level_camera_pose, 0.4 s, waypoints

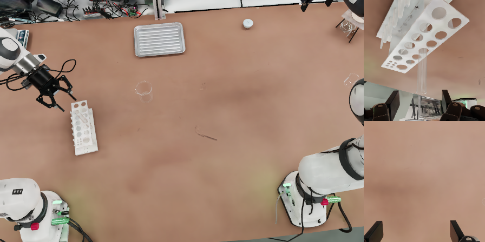R 458 771 753, 0 100 -3, 97 1 25, 88. L -459 1024 506, 60 64 -48, 62 0 78, 58. Camera 1223, -1 92 39, 100 1 0
R615693438500600497597501525088 L385756376560564452562500578058

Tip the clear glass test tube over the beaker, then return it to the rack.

L390765373560564452562500579059
